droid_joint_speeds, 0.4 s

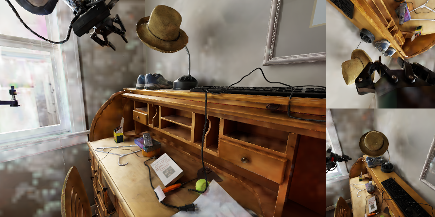R joints 27 -26 -35 -122 16 156 -66, 618 -112 631, 85 15 -50, -41 79 -46, 58. Camera 239 -661 458, 77 61 -18, 62 -78 1

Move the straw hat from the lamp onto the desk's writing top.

[1.01, 0.04, -0.83, 0.48, 0.53, 0.05, -0.95, 0.38]
